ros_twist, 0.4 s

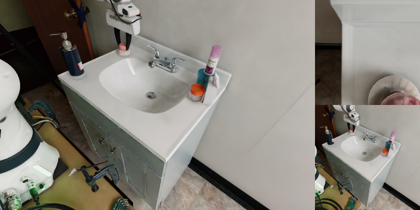R 603 219 50, -3 1 -100, -2 -100 -1, 50. Camera 35 -402 453, 58 38 -72, 60 -80 5

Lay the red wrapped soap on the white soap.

twist: {linear: {x: 0.002, y: 0.000, z: 0.001}, angular: {x: 0.00, y: 0.00, z: 0.01}}
gripper: {position: 0.009}
